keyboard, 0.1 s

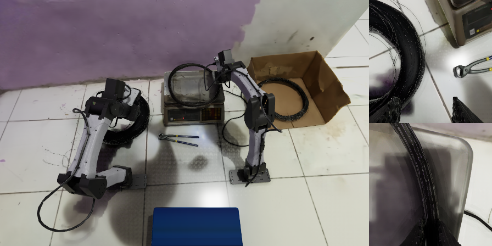R 191 845 721, -11 86 50, 97 -1 24, 12. L -221 724 436, 18 87 45, 93 0 -38, 45. Camera 992, 0 89 46, 100 0 0

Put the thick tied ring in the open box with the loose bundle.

R> d3 r19 s9 k1 e1 j1 x12
